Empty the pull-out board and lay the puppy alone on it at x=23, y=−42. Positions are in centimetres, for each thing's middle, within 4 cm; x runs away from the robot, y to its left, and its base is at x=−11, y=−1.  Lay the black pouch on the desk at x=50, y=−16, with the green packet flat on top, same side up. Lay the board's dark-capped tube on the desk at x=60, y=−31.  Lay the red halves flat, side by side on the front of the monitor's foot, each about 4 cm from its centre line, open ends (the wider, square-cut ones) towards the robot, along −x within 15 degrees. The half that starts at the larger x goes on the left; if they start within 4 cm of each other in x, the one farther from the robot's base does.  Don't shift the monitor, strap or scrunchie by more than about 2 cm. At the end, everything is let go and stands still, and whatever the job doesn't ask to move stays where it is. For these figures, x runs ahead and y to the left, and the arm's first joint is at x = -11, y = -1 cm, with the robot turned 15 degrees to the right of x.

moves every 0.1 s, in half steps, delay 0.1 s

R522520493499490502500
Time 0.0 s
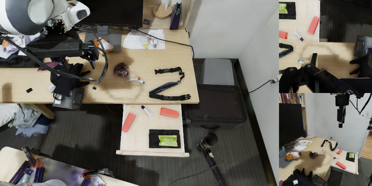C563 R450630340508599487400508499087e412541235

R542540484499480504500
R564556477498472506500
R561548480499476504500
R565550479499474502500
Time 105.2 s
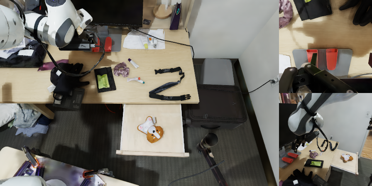C563 R428685413500597524400500499087e408565297

done
